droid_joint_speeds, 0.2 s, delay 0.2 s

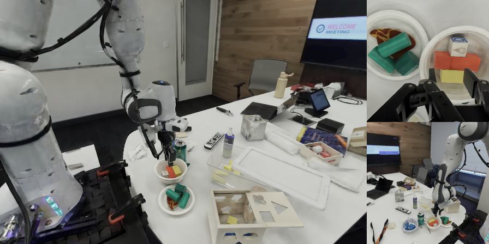R joints 21 28 -7 -151 20 179 2, 398 61 130, 1 -4 -100, 15 99 -3, 42. Camera 133 -493 636, 46 76 -46, 85 -52 0

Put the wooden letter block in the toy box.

[0.07, 0.04, 0.02, 0.00, 0.04, 0.05, 0.08, 0.52]
